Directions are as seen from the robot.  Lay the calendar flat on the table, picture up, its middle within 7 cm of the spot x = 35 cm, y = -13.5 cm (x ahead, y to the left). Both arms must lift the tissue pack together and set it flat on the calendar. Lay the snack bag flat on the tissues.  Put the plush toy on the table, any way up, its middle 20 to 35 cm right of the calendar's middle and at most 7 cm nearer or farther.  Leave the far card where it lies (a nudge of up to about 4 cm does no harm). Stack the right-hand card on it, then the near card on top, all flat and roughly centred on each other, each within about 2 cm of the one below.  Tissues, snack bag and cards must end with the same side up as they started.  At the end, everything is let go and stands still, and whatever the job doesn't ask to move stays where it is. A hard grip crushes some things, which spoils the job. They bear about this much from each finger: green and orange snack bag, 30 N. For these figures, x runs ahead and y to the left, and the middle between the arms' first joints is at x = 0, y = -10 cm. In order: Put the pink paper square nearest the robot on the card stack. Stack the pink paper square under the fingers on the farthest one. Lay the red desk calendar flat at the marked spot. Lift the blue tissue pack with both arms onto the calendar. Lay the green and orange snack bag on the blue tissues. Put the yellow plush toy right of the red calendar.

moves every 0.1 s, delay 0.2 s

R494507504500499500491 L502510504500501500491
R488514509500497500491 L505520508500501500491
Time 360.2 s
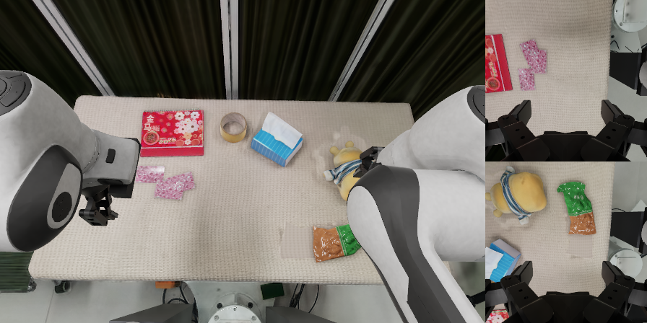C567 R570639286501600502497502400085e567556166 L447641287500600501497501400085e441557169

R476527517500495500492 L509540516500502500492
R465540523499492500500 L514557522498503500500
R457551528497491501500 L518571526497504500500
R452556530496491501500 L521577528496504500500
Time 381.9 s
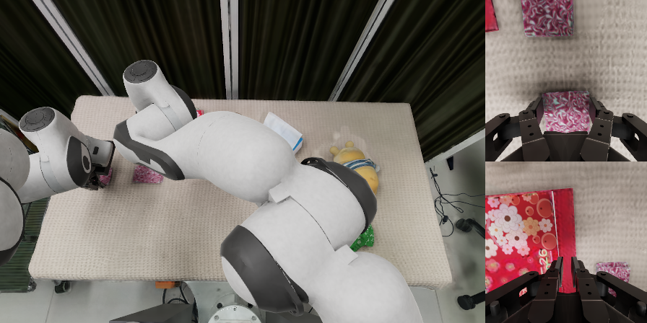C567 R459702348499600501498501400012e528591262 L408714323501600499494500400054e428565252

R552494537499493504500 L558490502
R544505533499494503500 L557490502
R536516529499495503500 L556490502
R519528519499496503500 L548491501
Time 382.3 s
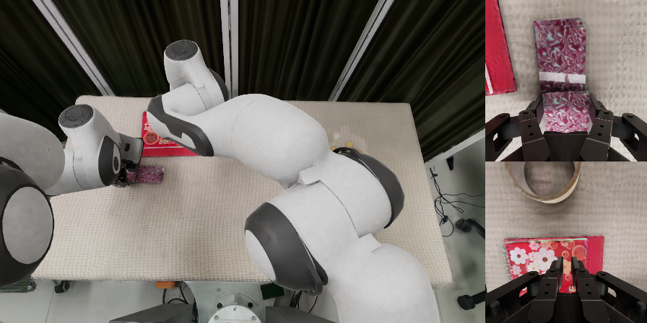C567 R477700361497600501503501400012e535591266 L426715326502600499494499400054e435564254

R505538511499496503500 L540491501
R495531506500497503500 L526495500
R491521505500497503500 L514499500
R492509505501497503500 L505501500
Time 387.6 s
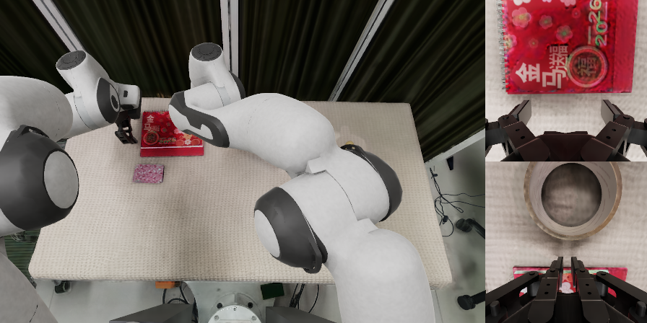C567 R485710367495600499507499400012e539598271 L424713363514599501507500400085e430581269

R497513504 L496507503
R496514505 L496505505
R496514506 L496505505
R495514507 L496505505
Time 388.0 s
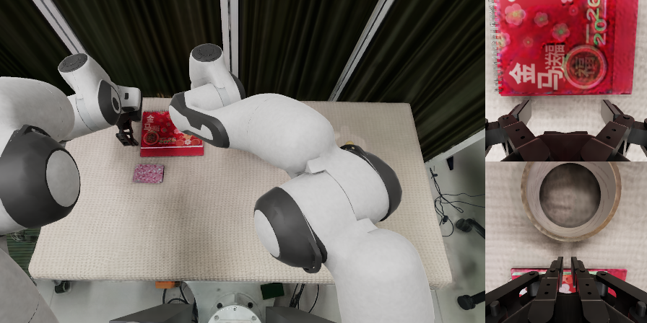C567 R485711366495600499507499400012e539598271 L424716362515599500507499400085e429582270

R495511508 L496506505
R495509509 L496506505
R495507510 L496506505
R495506510 L496506506
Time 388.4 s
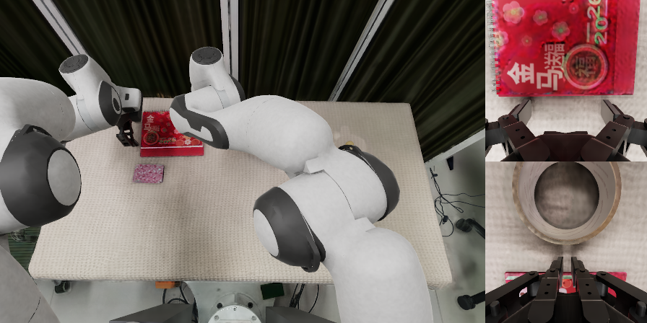C567 R485713365495600498507498400012e539599272 L424717362515599499507498400085e429582270

R495506510 L496507506
R496506509 L496507506
R497505507 L496507506
R498503504 L496508505
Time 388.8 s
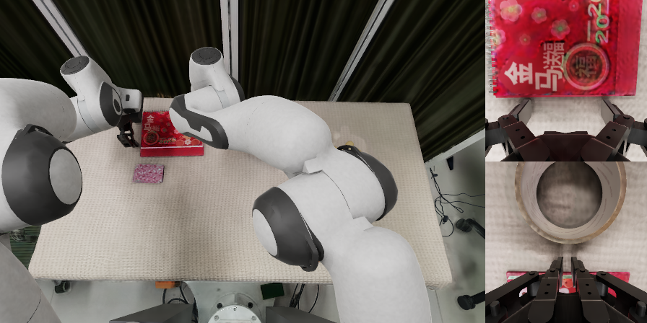C567 R485714367495600498507499400012e538600272 L424718362515599499507498400085e429583271

R499501502 L496509505
L496511505
L496512505
R501499499 L496513505
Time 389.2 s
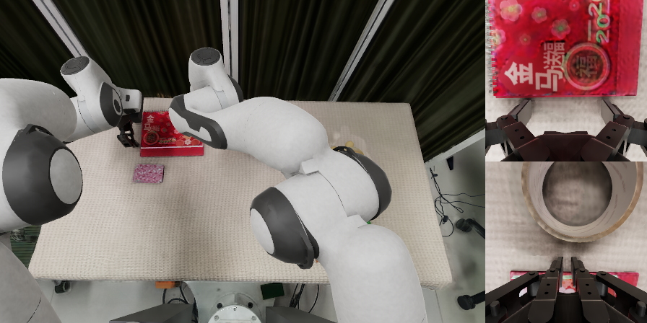C567 R484715368495600499507500400012e538603273 L424718362515599499507498400085e429583271

R500500500 L500500500500500500500
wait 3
R496501499 L504501500
R491502499 L510502501
R485503498 L515502502
R481503497 L521503502
R477503497 L525503502
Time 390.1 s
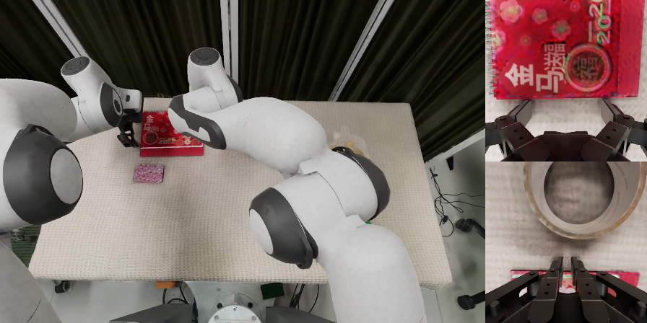C567 R483715368495600499508500400012e537603273 L424718362515599500507499400085e429583271

R473504496 L530503503
R472504496 L530503503
R472504496501501503500 L531503503
R472504496501502503500 L531503503
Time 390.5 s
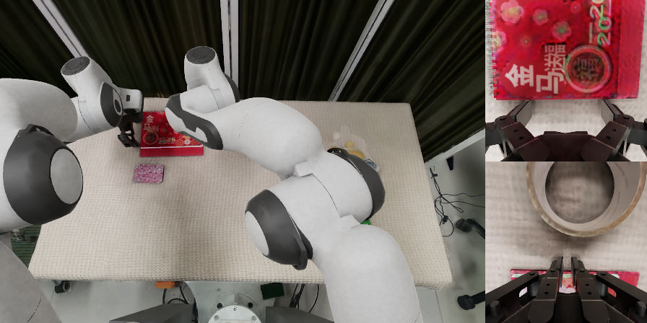C567 R483715368497600498509499400012e536604273 L424718362515599500508498400085e429583271

R472504496501502503500 L531503503
R472498496501502503500 L531497503
R472492496501501504500 L531492503
R470478495501501504500 L530478502
R469464494501501504500 L529465501
R466448492501501504500 L527450499
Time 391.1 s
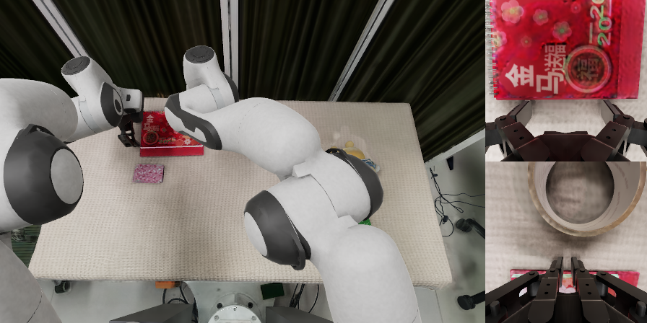C567 R483715369498600498509499400012e536604272 L425718363515599500508499400085e429583271

R465436488500501504500 L526439495
R466446486500501504500 L527451493
R466462485500501504500 L528468491
R467480484500501504500 L529485490
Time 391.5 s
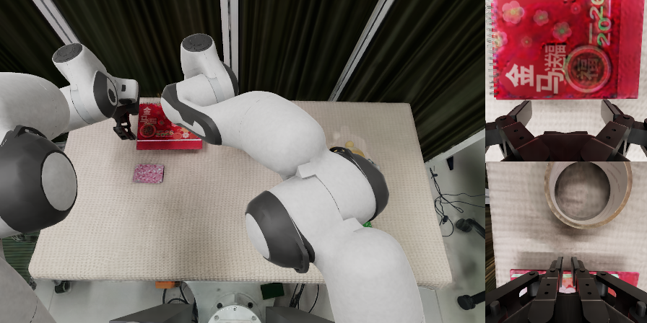C567 R482705370498600499509500400012e536601271 L424707365515599501508500400085e430579268

R468492484499501504500 L530497490
R469496484499501504500 L530500491
R469495485500501504500 L530499493
R469494487500502505500 L530497495
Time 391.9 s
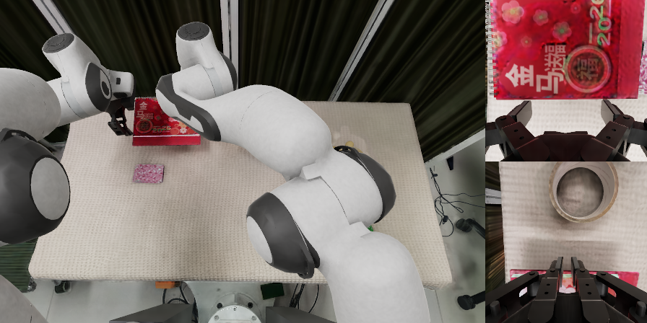C567 R482699370498600499509499400012e536598270 L423702364515599501508500400085e431575265

R469493488500502505500 L530497495
R469493488500502505500 L530497495
R469493488500501505500 L530497496
R469493488500501505500 L530497496
R469493488500501505500 L530497496
R469493479500501505500 L530497486
R469493470500501505500 L529497477
R470492456501501505500 L530497463
R471489445501502505500 L531495453
R472486446501502505500 L531492454
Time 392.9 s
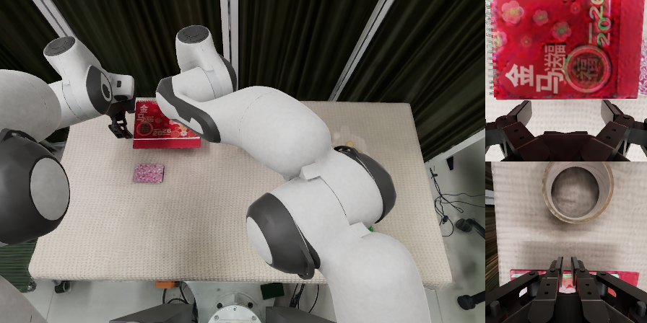C567 R482700368499600498509498400012e536596269 L424703361515599500508499400085e431574264

R475483442501502505500 L534491450
R478482440502502505500 L536490448500503499500
R480484438502502506500 L537491446501504498500
R484485436502502506500 L541492444501505498500
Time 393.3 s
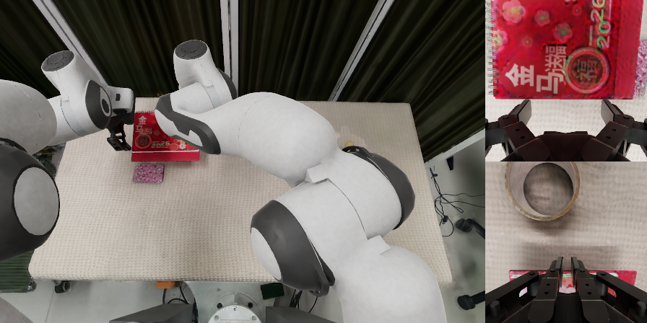C567 R482701357499600497508497400012e537588265 L424703351513599499510498400085e431569259

R487486435502502506500 L544492443501505498500
R488486437502502506500 L544492445501505498500
R493485440502503506500 L549492448501505498500
R497485443502503506500 L553492450501505499500
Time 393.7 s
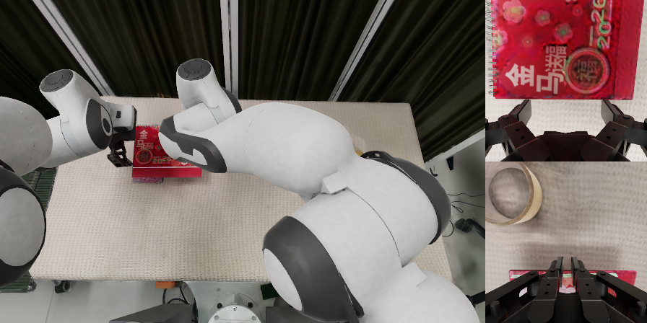C567 R485701343500600497507497400012e540577258 L427703338514599499509498400085e433563252

R500485446502503506500 L555492453501504499500
R504486449502503506500 L558492455501504499500
R507486452502503506500 L561492457501504499500
R509487454502503507500 L562492460501505500500
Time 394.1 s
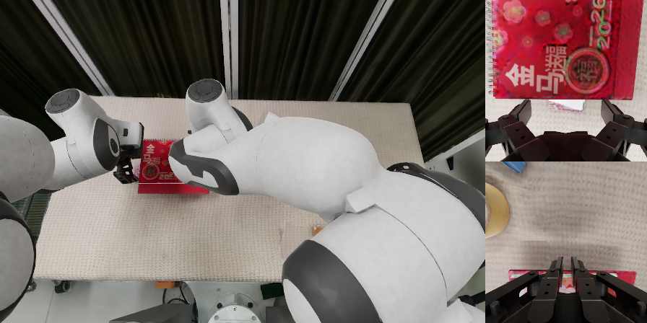C567 R492700330500600497506497400012e543569251 L434703326514599499507498400085e436559245

R511487457503503507500 L563492462501504500500
R513486459503502507500 L565492463500504500500
R512486461503501506500 L564493464500504500500
R513486462503500506500 L564493465500503500500
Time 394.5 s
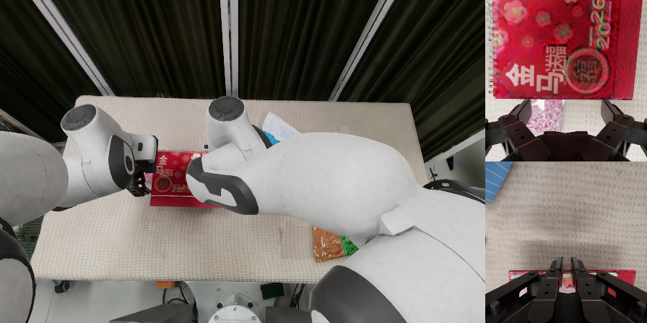C567 R503701320500600497502497400012e548563244 L445703317515599499505498400085e439556240

R513486464503500505500 L564494466501503501500
R512486466504500505500 L563494467501503501500
R513487466504500505500 L564493467501503501500
R514487467504500505500 L564493467501503500500
